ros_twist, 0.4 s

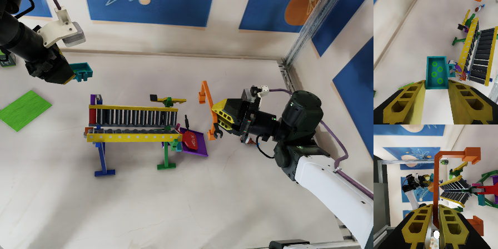R 328 -154 236, 42 90 -10, -7 -7 -99, 8. L 426 191 254, 22 -43 -88, -87 -49 3, 36. Camera -1 -2 699, 53 -14 -84, -8 -99 12

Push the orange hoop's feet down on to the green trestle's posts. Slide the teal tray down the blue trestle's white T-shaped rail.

right_twist: {linear: {x: -0.015, y: 0.057, z: 0.021}, angular: {x: 0.28, y: 0.05, z: -0.01}}
right_gripper: {position: 0.000}
left_twist: {linear: {x: 0.023, y: -0.038, z: -0.019}, angular: {x: -0.33, y: -0.23, z: -0.55}}
left_gripper: {position: 0.024}
